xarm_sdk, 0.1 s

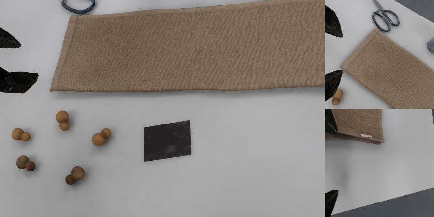R 525 -472 35, 53 9 -84, 3 -100 -9, 95. L 496 366 100, 40 -5 -92, -77 -57 -30, 63. Camera 149 -211 710, 35 41 -84, 14 -91 -39
right.set_servo_cartesian([524.9, -471.6, 35.3, -174.2, -32.1, -1.4])
right.set_gripper_position(850)
left.set_servo_cartesian([495.5, 365.8, 100.2, -161.8, -15.3, -58.6])
left.set_gripper_position(559)

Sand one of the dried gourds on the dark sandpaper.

left.set_servo_cartesian([473.8, 377.0, 99.4, -163.9, -10.8, -65.6])
left.set_gripper_position(549)
